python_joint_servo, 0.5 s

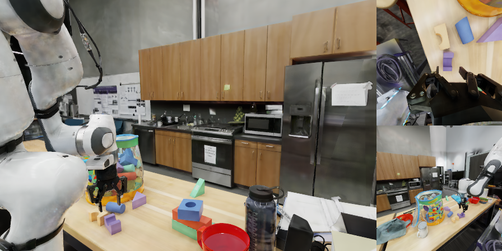R joints 22 -14 4 -166 1 153 135, 312 149 93, 1 -1 -100, 94 -34 1, 65. Camera -173 -478 490, 86 50 -14, 50 -87 -3
arm.servo_j([0.380, -0.241, 0.078, -2.899, 0.014, 2.666, 2.358])
arm.gripper.move(0.065)

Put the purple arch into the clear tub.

arm.servo_j([0.377, -0.229, 0.081, -2.894, 0.020, 2.675, 2.355])
arm.gripper.move(0.066)
